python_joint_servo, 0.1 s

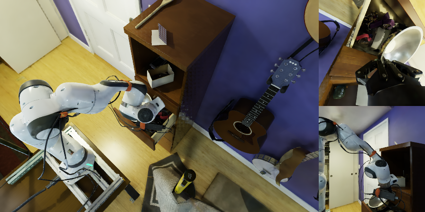R joints 11 -2 -31 -145 58 149 -103, 499 -116 164, 44 33 -84, -58 82 2, 10. Camera 116 -532 1284, 33 31 -89, 68 -73 0
arm.servo_j([0.189, -0.031, -0.533, -2.523, 1.020, 2.596, -1.801])
arm.gripper.move(0.010)

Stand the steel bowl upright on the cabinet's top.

arm.servo_j([0.181, -0.059, -0.540, -2.526, 0.973, 2.591, -1.743])
arm.gripper.move(0.000)
